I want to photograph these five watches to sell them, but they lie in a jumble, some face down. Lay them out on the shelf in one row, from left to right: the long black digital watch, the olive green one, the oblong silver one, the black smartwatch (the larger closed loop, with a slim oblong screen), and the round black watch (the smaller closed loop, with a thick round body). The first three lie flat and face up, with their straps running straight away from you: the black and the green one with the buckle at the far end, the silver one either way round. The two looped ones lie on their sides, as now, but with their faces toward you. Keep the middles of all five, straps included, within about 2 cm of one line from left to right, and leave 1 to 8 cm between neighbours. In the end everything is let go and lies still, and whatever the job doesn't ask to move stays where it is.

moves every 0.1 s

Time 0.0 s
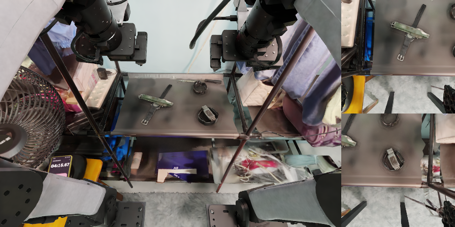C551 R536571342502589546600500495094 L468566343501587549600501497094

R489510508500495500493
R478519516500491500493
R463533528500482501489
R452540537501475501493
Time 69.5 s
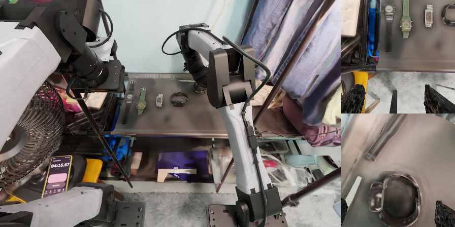C551 R530631403536590525540509409081 L458584339501588548600500498059

hold
hold
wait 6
R499512502499501501500
R498524504
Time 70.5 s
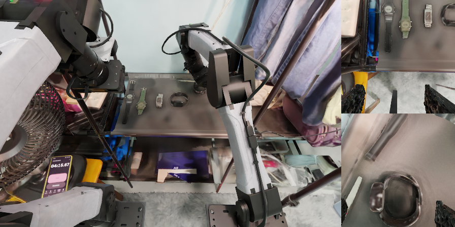C551 R530631403536590525540509409081 L458584339501588548600500497059

R498531502
R498531501
R498523500
R497514502503501502500
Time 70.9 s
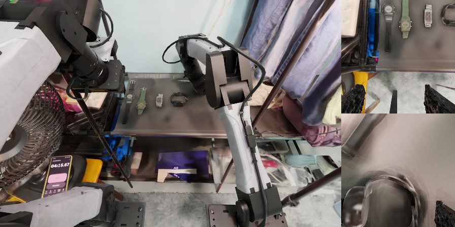C551 R531642401537591520539504408081 L458584339501588548600500497059

R497505504504501502495
R497500505504501502495
R498499504503500502493
R498499503502500501493
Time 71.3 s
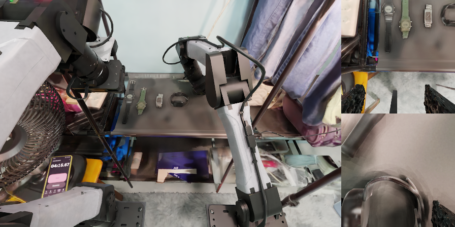C551 R531642402537591521538506408074 L458584339501588548600500497059

R498499502502500501493
R498499502502500501493
R499499502502500501493
R499499501502500501493
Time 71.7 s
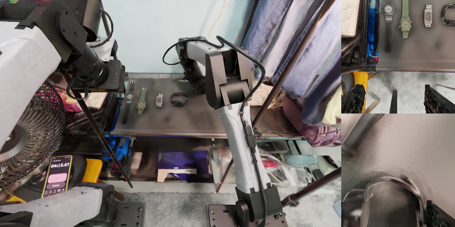C551 R531643402537590522538507408064 L458584339501588548600500497059

R499497501502500501493
R499495501501500501493
R499494501501500501493
R499494501501500501493
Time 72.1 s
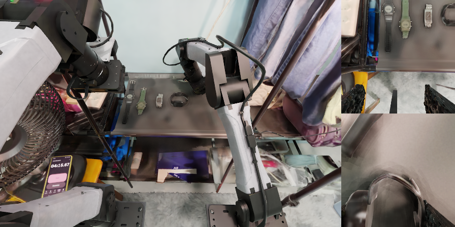C551 R531644402537590522538507408055 L458584339501588548600500497059

R498494501501500501493
R498495501501500501493
R499495501501500501493
R499495501501500501493
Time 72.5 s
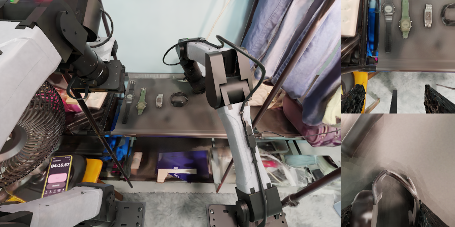C551 R531644402536590522538507408047 L458584339501588548600500497059

R499495501501499501493
R499495500501499500493
R500496500500500500493
R500498500500500500493
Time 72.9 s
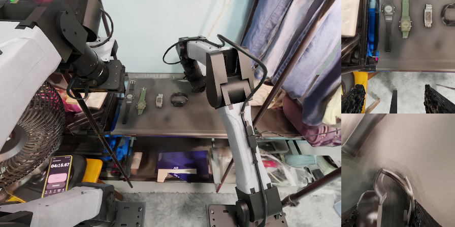C551 R531642402536591523538508408039 L458584339501588548600500497059

R501500501500500500493
R500500501500500500493
R500500501500500500493
R499500501500499500493
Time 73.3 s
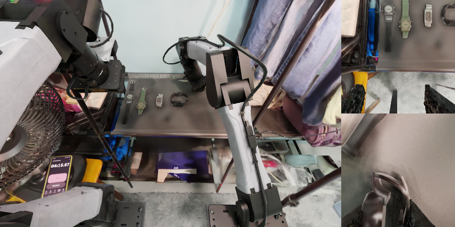C551 R531642402536591523538508408033 L458584339501588548600500497059

R499500501500500500493
R500500501500500500493
R500500501500500500493
R500500501500500500493
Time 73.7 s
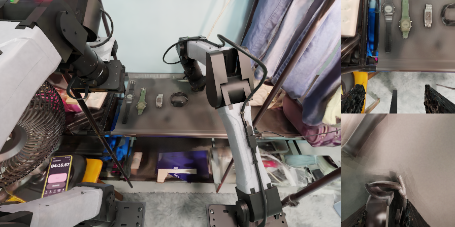C551 R531642402536591523538509408027 L458584339501588548600500497059

R500500500500500500493
R500501499499500500493
R500502499499500500493
R500502499499500500495
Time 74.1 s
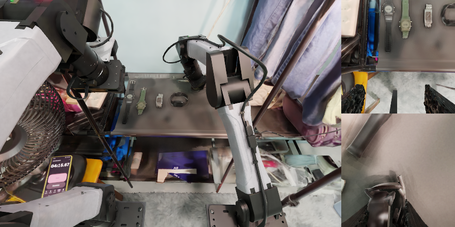C551 R530642403535590524538510408025 L458584339501588548600500497059

R500503498499500499495
R501489496499500499506
R501474496
R502469493492486500500
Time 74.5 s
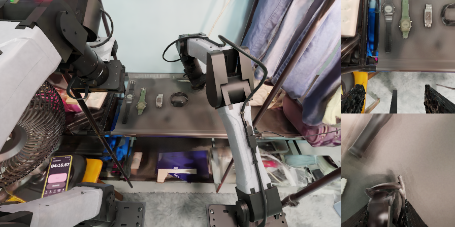C551 R530638403535591523539509408025 L458584339501588548600500497059

R501469490485473500500
R501479484478460501500
R503484482476453502500
R504491481476448503500
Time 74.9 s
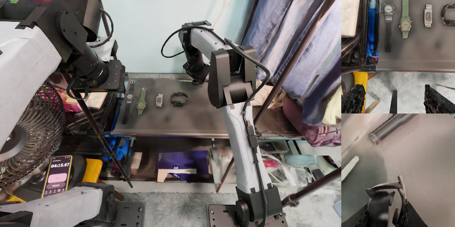C551 R529632400526595518568495427025 L458584339501588548600500497059

R503494481477445505500
R500493484480442507500
R497491486483441510500
R497494486486440511500
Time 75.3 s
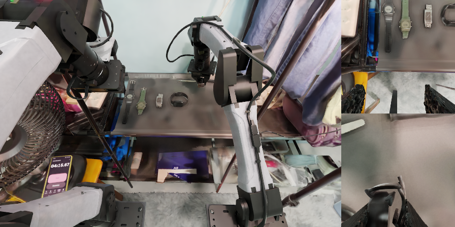C551 R531631397513599510596491473025 L458584339501588548600500497059

R497497485487440513500
R496499484490440514500
R496498485493440516500
R494500485497439517500
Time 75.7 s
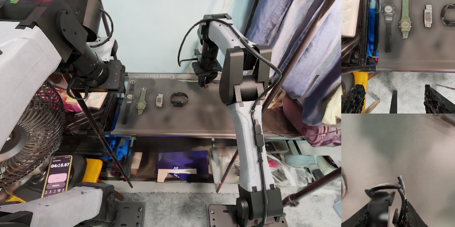C551 R531630394497600503596502528025 L458584339501588548600500497059

R494500484499439518500
R494501483502440520500
R493498486506440521500
R493498485510441523500
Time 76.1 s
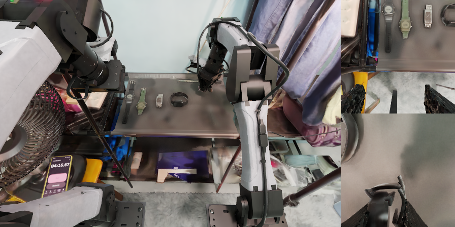C551 R532633390483599496571515569025 L458584339501588548600500497059

R492498487513442524500
R491502488517446524500
R490506492520449524500
R490513494516463519500
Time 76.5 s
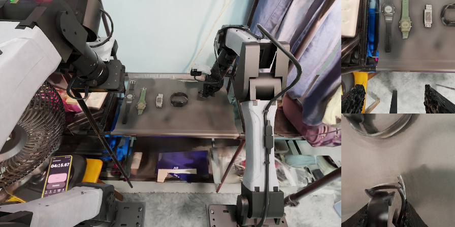C551 R532636384466593490519517597025 L458584339501588548600500497059

R490517500513477514500
R491517502509488510500
R492514503506494508500
R494506504505497507500
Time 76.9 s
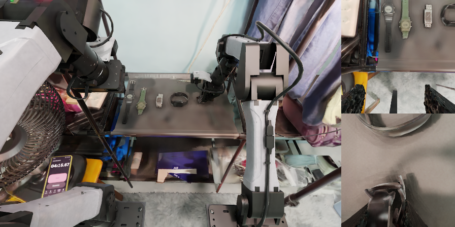C551 R531642384462592492504511599025 L458584339501588548600500497059

R494502503504498506500
R495501499502499506500
R495501497501499506500
R495500497500500506500
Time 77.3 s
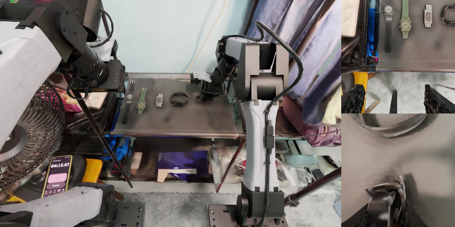C551 R531643385461592493503509600025 L458584339501588548600500497059

R495499497500500505500
R496497498500500504500
R498497499501500503500
R499496500
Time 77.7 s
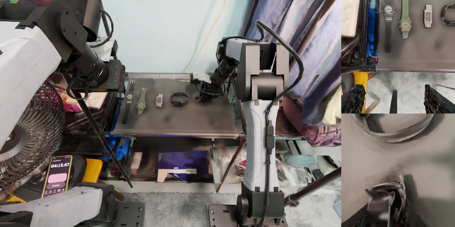C551 R530643384457590493503509600025 L458584339501588548600500497059

R500497500
R500498501
hold
hold
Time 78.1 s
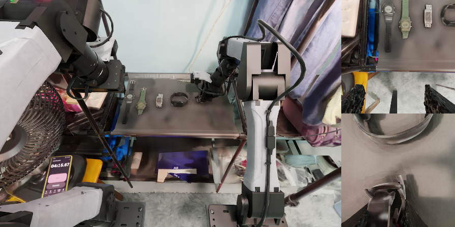C551 R530642384457590494503508600025 L458584339501588548600500497059

hold
R500501500499500500514
R500501500499500500513
R500501500499500500508
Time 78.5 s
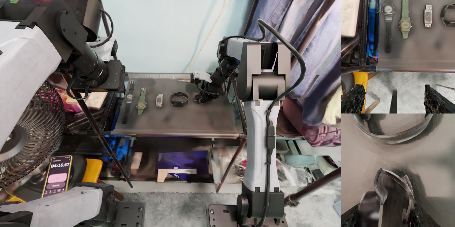C551 R530642384457590494503508600039 L458584339501588548600500497059

hold
hold
hold
R500501500499500500513
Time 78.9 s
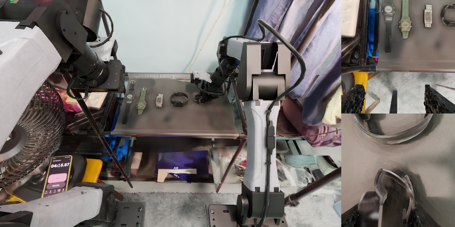C551 R530642384457590494503508600042 L458584339501588548600500497059

R500501499499500500513
R500501499499500500507
R500502498
R500502498
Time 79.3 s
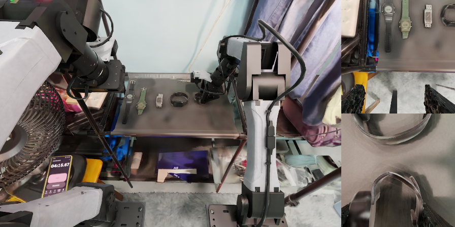C551 R530642385457590494503508600052 L458584339501588548600500497059

R500503498
R500503499499500500514
R500503499499500500514
R500503499499500500508
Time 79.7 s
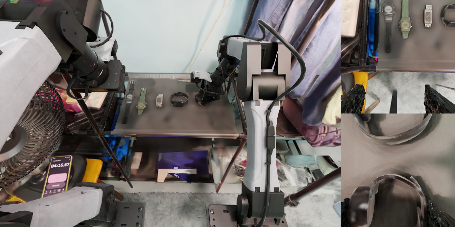C551 R530641384457590494503508600065 L458584339501588548600500497059

R500503499
R500503499
R500503499
R500503499500500500521
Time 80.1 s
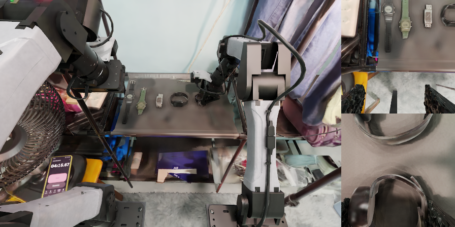C551 R530641384457590494503508600070 L458584339501588548600500497059

R500503499500500500521
R500503499500500500511
R500503499
R500503499
R500503499
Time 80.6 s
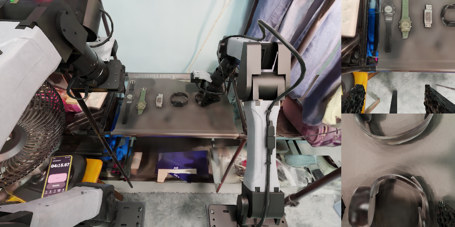C551 R530642384457590493503509600086 L458584339501588548600500497059

R500502500
hold
R500500502
hold
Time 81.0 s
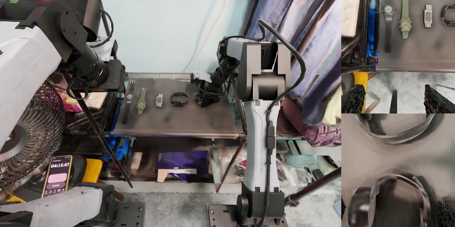C551 R530642384457590493503509600086 L458584339501588548600500497059

hold
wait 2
R500482499
R500465499
R502448492500509500500
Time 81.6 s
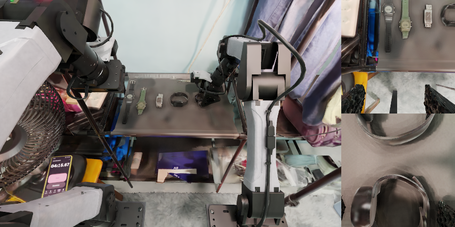C551 R530640384457590493503509600086 L458584339501588548600500497059

R503435486502518500500
R505434475502526500495
R506436474503530500495
R507446478505534500493
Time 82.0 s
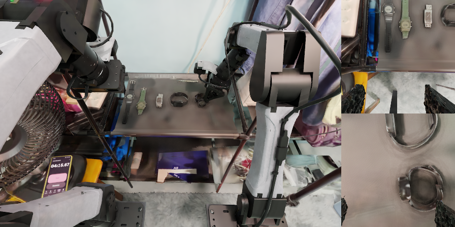C551 R531624375457590502523509597081 L458584339501588548600500497059

R507456480505536500493
R509461479505539500493
R512459480507542499495
R516456479508545497493
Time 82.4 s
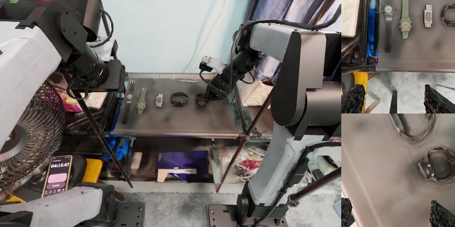C551 R532614363459590516555510583072 L458584339501588548600500497059

R520455478508548497495
R521453475508552496493
R522453470507555497495
R524450464507557497494
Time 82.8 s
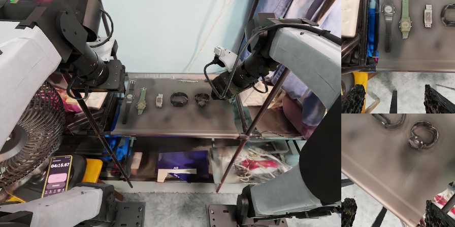C551 R537601352474589537586505550064 L458584339501588548600500497059

R523448458507557497500
R523455457504550498500
R523463458502544498500
R521476474501531497500
